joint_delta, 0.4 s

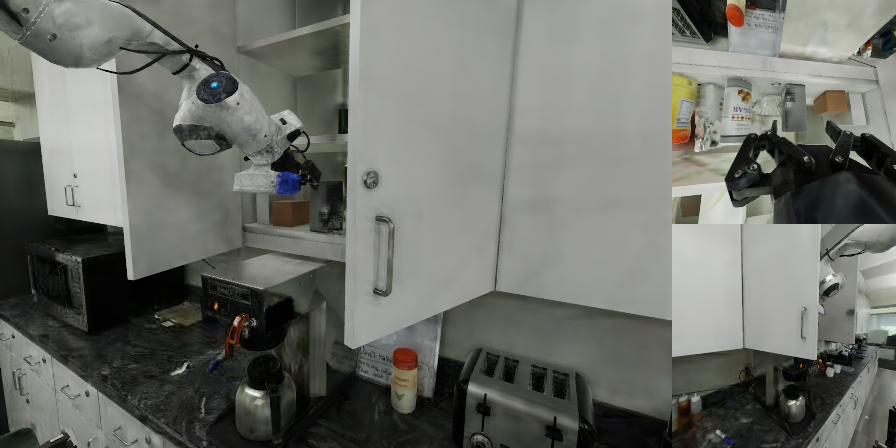R joints -1 -2 5 -119 77 168 -83, 703 31 664, 82 27 -50, -30 95 2, 86. Camera 111 -585 688, 76 64 -14, 64 -76 1

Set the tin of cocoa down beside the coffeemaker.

R511565506569437523561503
